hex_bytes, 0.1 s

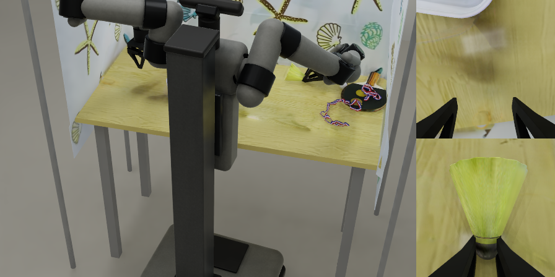R 359 1315 2068, -66 73 16, 23 -1 97, 18. L -222 1202 1996, 1 100 0, -43 1 -90, 56. Base. Camera 1332, 0 61 79, 100 0 0

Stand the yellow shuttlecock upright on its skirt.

8008008007FC7EE810F608008008008008008005F6800800800
